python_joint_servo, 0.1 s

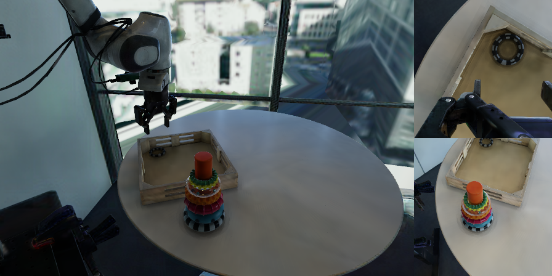R joints 10 22 13 -124 8 148 101, 526 242 127, -2 17 -99, 100 9 0, 72. Camera 204 -437 487, 54 69 -48, 78 -63 -1
arm.servo_j([0.166, 0.378, 0.225, -2.159, 0.137, 2.575, 1.756])
arm.gripper.move(0.072)

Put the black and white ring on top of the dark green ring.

arm.servo_j([0.179, 0.458, 0.238, -2.115, 0.168, 2.624, 1.779])
